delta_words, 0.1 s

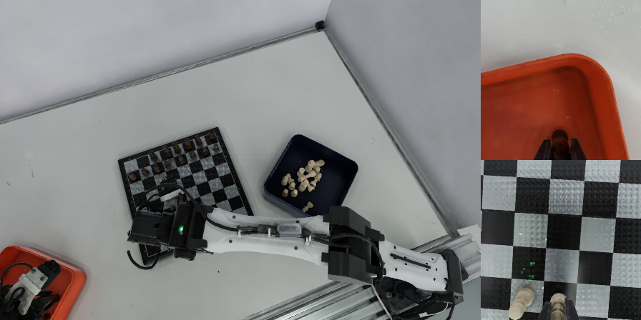R -130 723 151, -18 92 36, 91 2 42, 11. L -417 733 -20, 21 92 32, 82 1 -57, 15. Camera 771, 0 92 39, 100 0 0

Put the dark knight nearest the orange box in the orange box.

R tipaway 0 open 15 L right 1 tipaway 0 open 18
